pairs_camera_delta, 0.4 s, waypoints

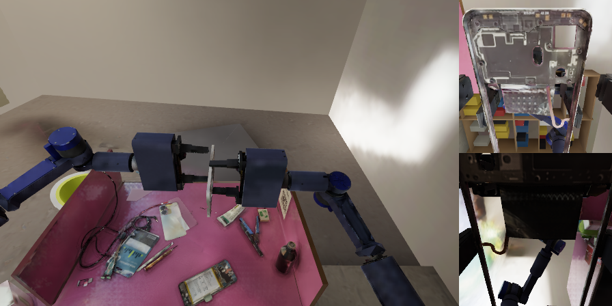R -32 57 499, -100 -4 -2, -4 80 60, 75. L -63 29 526, 100 3 3, 5 -80 -59, 82. Base. Camera 710, 3 -81 -59

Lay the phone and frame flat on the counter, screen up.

R: position x=+0 y=+0 z=+0 grip=-11 | L: position x=-67 y=-43 z=-32 rotation rx=+0.0 ry=+0.1 rz=-0.2 | base forward=+0 left=+0 turn_left=-0.1
